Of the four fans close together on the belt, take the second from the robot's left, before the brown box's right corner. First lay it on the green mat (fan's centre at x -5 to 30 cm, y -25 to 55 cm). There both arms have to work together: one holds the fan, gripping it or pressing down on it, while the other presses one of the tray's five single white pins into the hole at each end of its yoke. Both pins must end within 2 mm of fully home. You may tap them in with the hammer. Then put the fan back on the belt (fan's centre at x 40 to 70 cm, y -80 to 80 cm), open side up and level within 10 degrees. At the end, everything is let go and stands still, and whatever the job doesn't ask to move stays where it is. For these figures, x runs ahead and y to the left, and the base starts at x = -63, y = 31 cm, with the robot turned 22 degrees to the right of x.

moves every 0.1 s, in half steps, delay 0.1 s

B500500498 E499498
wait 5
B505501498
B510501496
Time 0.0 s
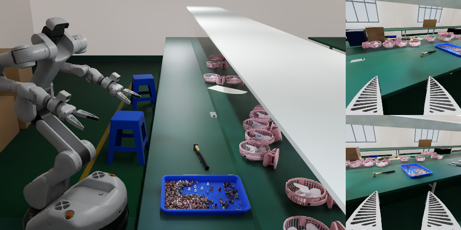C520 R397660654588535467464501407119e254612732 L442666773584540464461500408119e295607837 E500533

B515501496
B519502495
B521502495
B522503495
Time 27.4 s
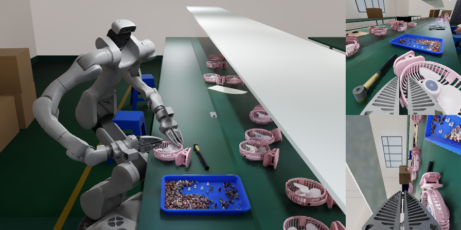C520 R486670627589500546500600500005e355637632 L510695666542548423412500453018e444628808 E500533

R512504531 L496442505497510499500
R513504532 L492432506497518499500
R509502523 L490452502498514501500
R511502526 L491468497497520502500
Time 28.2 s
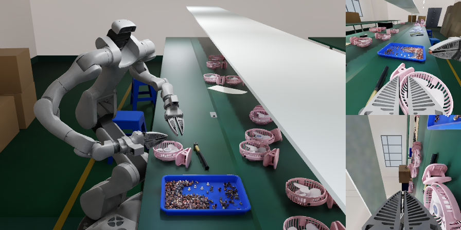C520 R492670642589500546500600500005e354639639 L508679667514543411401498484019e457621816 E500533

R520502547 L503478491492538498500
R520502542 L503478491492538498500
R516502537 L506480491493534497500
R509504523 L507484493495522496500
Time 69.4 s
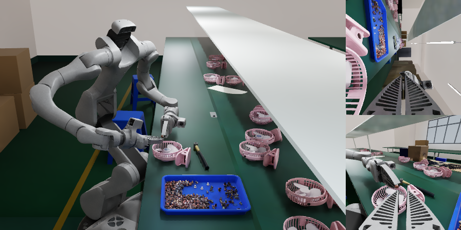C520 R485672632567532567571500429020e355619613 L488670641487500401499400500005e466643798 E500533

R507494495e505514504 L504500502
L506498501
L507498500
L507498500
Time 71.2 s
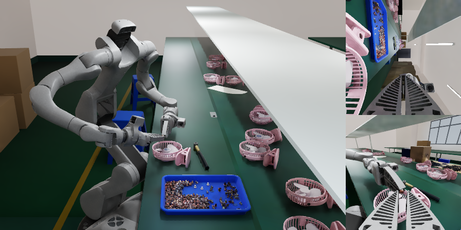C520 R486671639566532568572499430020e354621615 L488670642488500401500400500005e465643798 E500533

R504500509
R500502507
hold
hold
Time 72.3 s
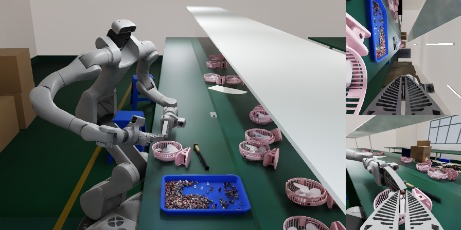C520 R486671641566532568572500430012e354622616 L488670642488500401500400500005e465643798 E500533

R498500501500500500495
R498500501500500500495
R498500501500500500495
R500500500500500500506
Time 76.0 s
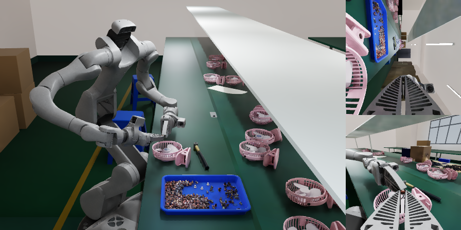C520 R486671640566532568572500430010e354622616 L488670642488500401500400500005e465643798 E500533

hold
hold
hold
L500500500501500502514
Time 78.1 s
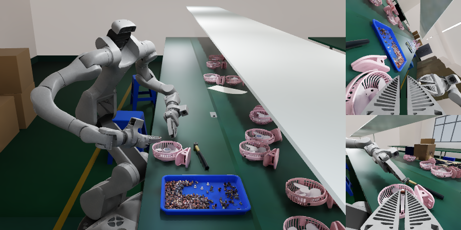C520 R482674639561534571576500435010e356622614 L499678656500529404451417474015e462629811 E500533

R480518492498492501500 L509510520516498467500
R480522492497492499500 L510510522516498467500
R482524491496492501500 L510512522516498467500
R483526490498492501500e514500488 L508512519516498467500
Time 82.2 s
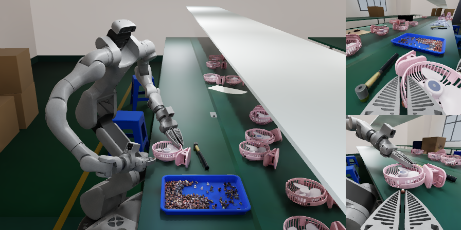C520 R476701637555533577581500442010e369632611 L510696667543549424413500451015e463627812 E500533

hold
hold
L500500500500500500484
L500500500500500500484
L500500500500500500494
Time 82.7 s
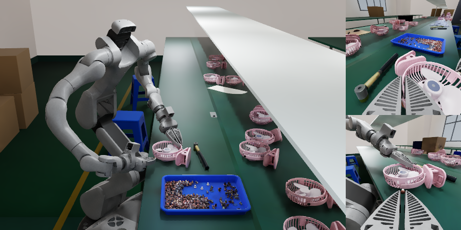C520 R476701637555533577581500442010e369632611 L510696666542549424413499451006e463627812 E500533

L500500500500500500494
L500500500500500500494
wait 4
R507504510
R514506517
R510508518
R509506516
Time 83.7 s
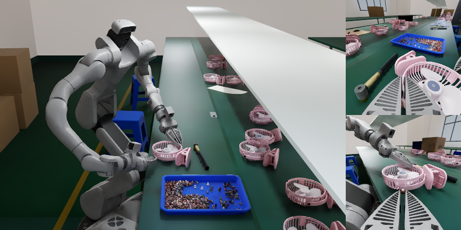C520 R477701639555532577581500442010e369632611 L510696666542549424413499451006e463627812 E500533

R507506514
R505506511e508494490
R504504509e506492488
R505498504
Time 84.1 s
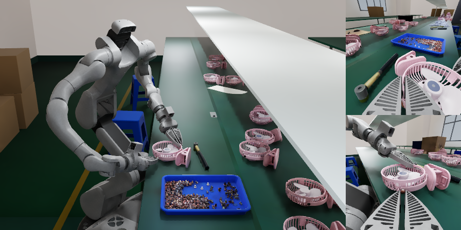C520 R479702642555532577581501442011e369632611 L510696666542549424413499451006e463627812 E500533

R503500505
R505500507
R506500508
R506500508
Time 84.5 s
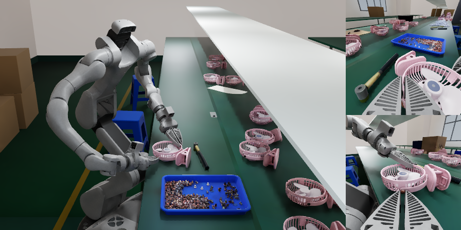C520 R480702642555533577581500442011e369632610 L510696666543549424413499451006e463627812 E500533

R505500507
R503500505
R503500505
R502500506
R501500504
R501500504
R501498504
R501500504
R501500504
R501500504
R501500504
R501498504
R501498504
R501500504502498499514
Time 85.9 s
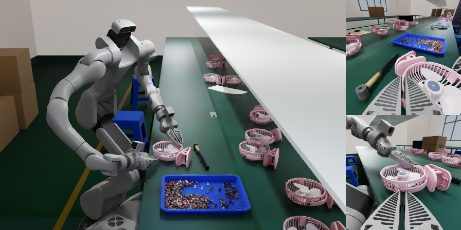C520 R480702643555533577581500442011e370632610 L510696667543549424413500451006e463627812 E500533

R501500504502498499511
R502498503500500500506 L496502498
R504498502 L494502499
L494500499
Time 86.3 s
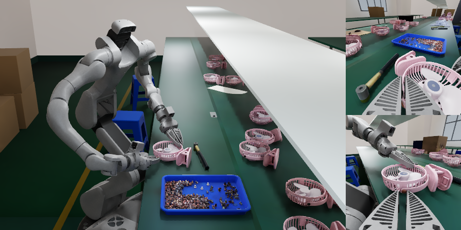C520 R480702643554533577582501442019e370632610 L511696667543549424413500451006e463627812 E500533

L494500499
R494490487 L494500499
R485482474501502497500 L494502499
R474468462499510498500 L494490499
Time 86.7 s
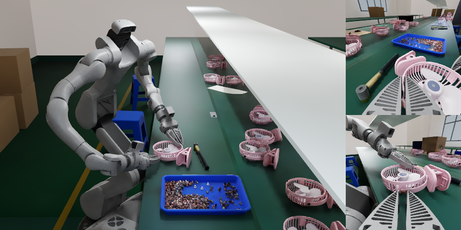C520 R479700641556532577581500441019e368628609 L511696666543549424413500451006e463627813 E500533

R469458456498516501500 L496478501
R469464466499514503500 L499474503
R466458465499518503500 L506450505
R466442455499524503500 L511424509500496500495
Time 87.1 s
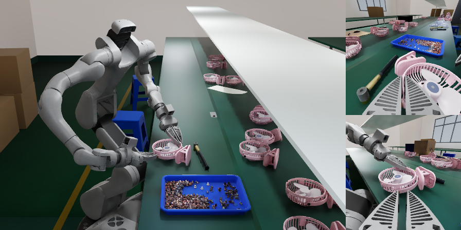C520 R476690631567531568571499430019e361616606 L511690667542549424413500451005e462624814 E500533

R465460473499516503500e460426506 L519426521
R461486496505512507500e462456519 L527440532
R459498504506510508500e462474526 L525448536500498500495
R463514513506506508500 L509470523e478474513
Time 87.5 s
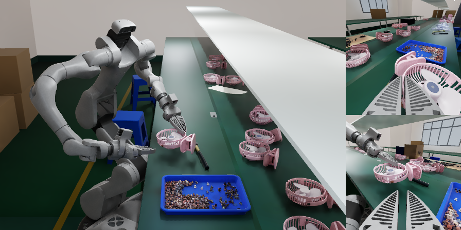C520 R475680624573531560564497424019e355605605 L517676673545549425414501449005e461617818 E500533

R471520515505502507500 L516484530499498503495e473470514
R491508504 L542484546500496500495
R497502502e482530527 L543480551
R497502502e478540535 L524486532498496501495
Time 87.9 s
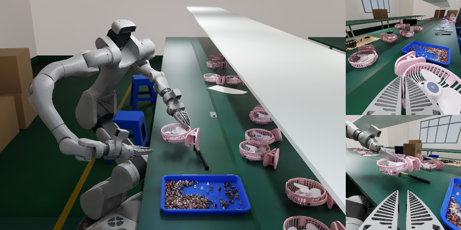C520 R471683626572532561564501423019e353605608 L524673681545549425414501448005e456610822 E500533

R504496495 L526496533
L541496545498496501495
Re488534528 L548498555
R497502502e485544537 L530500535
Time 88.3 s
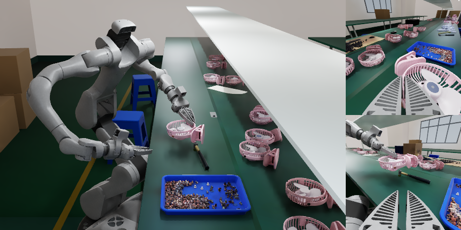C520 R471683626572532561564500423019e351609611 L531672689546549426415500447005e452604823 E500533

R504496499 L530500536500496500495
L542496546499496498495
Re494528523 L550496555497494499495e490474507
Re494532526 L532498536e498482504
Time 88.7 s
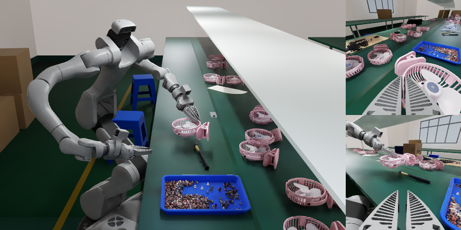C520 R471683626573532560564500423019e349612614 L537672697548549427417500445005e449600824 E500533

L530500536
L541496545500498500495
L550496555
L533498533499496498495
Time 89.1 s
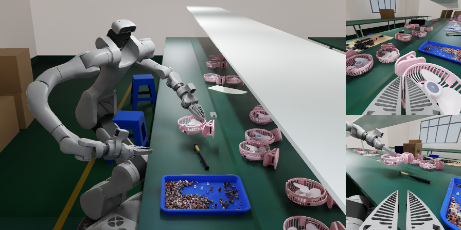C520 R471682626573532560564500423019e349616617 L546673707549549428417500444005e448596825 E500533

Re499516513 L536496534
Re498514511 L545494547499496498495
L553494556
L536494534
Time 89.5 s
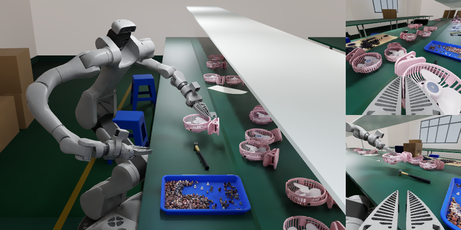C520 R471682626573532560564500423019e348617618 L554673716551549429419500442005e448596825 E500533

L534494532499496498495
L544494542
L554494553499496498495
L537494533
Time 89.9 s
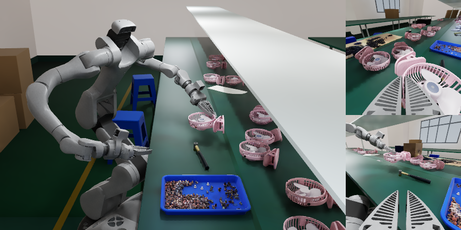C520 R471682626573532560564500423019e348617618 L560673724552549430420500440005e449596825 E500533

L534492532
L545492544497498499495
L554494553499494498495e510514498
L537492533e506512498
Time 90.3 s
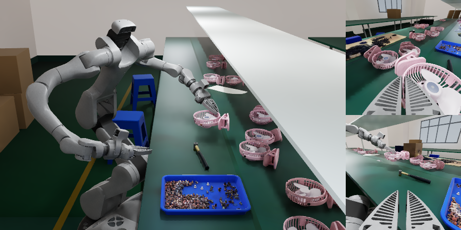C520 R471682626573532560564500423019e348617619 L569673734553549431421500438005e452596825 E500533

L536494534
L545496547497498499495
L552494554499496498495
L537492533
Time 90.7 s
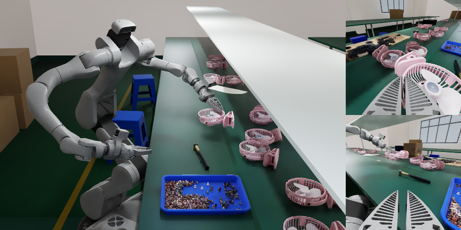C520 R471682626573532560564500423019e348617619 L577673743555549432422499437005e454598825 E500533

L537492533499498498495
L545492544496496498495
L556490553
L537490533
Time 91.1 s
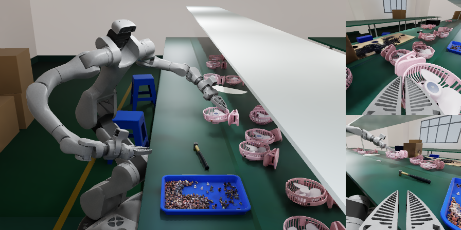C520 R471682626573532560564500423019e348617619 L585674752556549433424499435005e459599825 E500533

L541490530501498497495
L549494542499496498495
L557492551
L541490530
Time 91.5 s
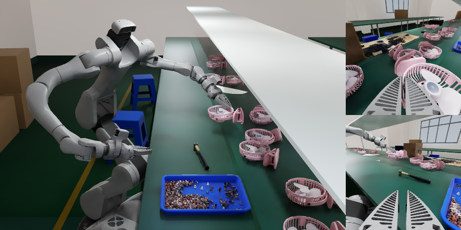C520 R471682626573532560564500423019e348617619 L592674759557549434425499434005e463600825 E500533

L546494524499498496495
L557502529499496498495
L566506535
L546500521
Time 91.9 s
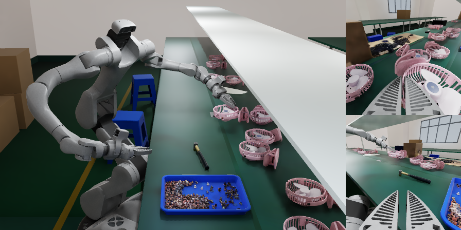C520 R471682626573532560564500423019e348617619 L601676766558549435426499433005e471602824 E500533

L549504505499496496495
L559520498
L573522500499496496495
L553504500
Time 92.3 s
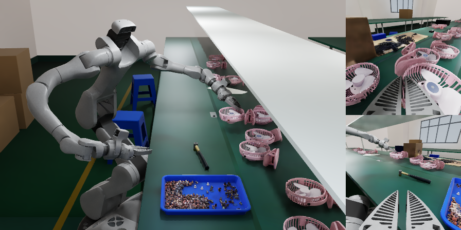C520 R471682626573532560564500423019e348617619 L610681768560549436428498431005e480605821 E500533

L549506490
L552528483501498497495
L560524485
L549506490
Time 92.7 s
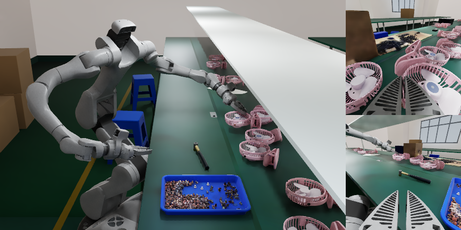C520 R471682626573532560564500423019e348617619 L620689766561549437429498430005e491609816 E500533

L538504491
L530512491
L527512493
L525504495
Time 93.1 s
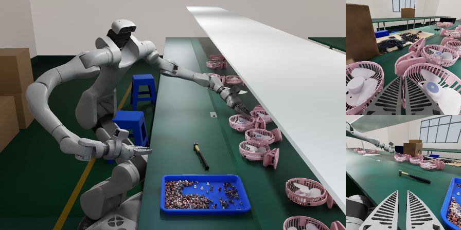C520 R471682626573532560564500423019e348617619 L626693764561548437429499430005e497612812 E500533

L520502494499498498495
L517500496
L512504499
L509506499
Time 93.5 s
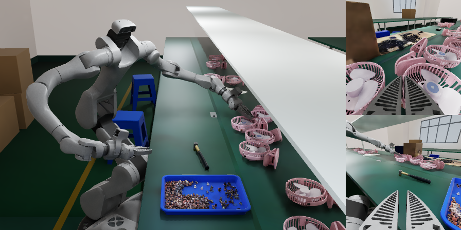C520 R471682626573532560564500423019e348617619 L628694764562548437429499429005e500613810 E500533

L508504497
L508506497
L507510500
L504508499
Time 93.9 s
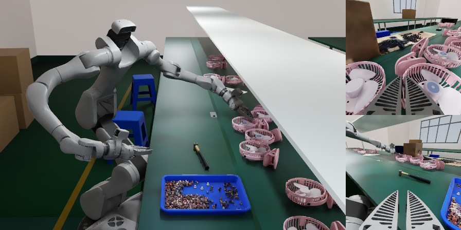C520 R471682626573532560564500423019e348617619 L629695763562547437429499429006e501614809 E500533

L503504501
L500504500
L500504500
L500504500
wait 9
L498504501502500499514
L498504501502500499511
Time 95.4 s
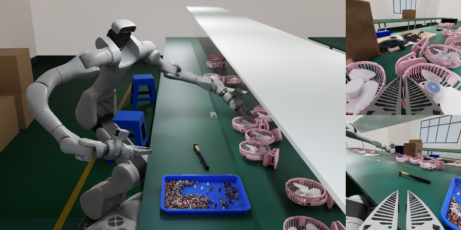C520 R471682626573532560564500423019e348617619 L630695763562547437429499429007e501615808 E500533

L500502500500500500509
hold
hold
hold
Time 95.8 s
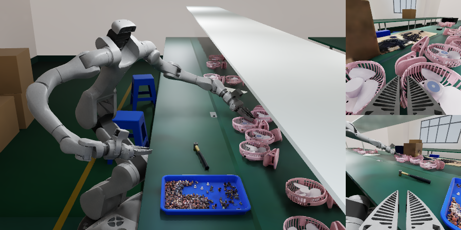C520 R471682626573532560564500423019e348617619 L630696763562547438429499429015e500614809 E500533

L498478504
L496460505
L478444518
L462432533
L443448544
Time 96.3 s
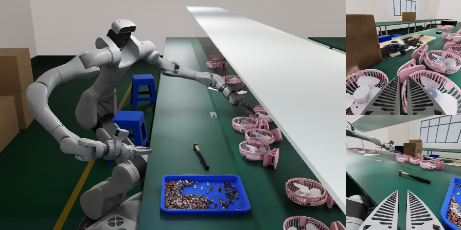C520 R471682626573532560564500423019e348617619 L628681767563545437430501429015e495609814 E500533

L435464550
L443484540502500506500
L459494529
L478500513
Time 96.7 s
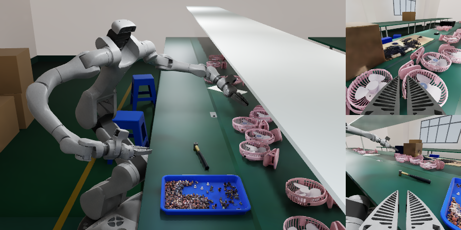C520 R471682626573532560564500423019e348617619 L619674775563547438429501429015e486603820 E500533

L491502504
hold
hold
hold
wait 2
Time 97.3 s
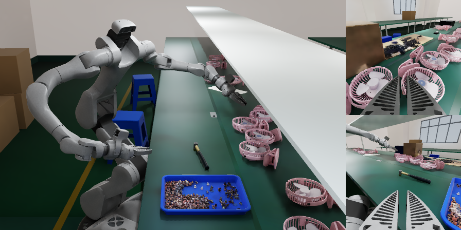C520 R471682626573532560564500423019e348617619 L617675776562548438429500429015e484603820 E500533

hold
hold
hold
hold
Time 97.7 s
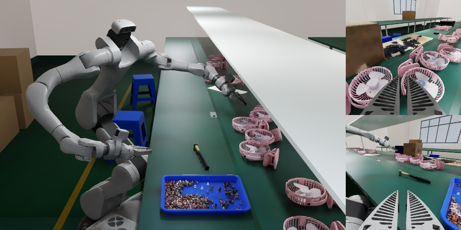C520 R471682626573532560564500423019e348617619 L617675776562548438429500429015e484603821 E500533

hold
hold
hold
hold
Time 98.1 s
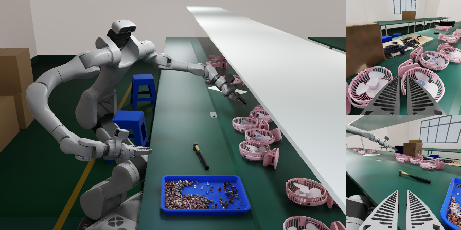C520 R471682626573532560564500423019e348617619 L617675776562548438429500429015e484603821 E500533

done
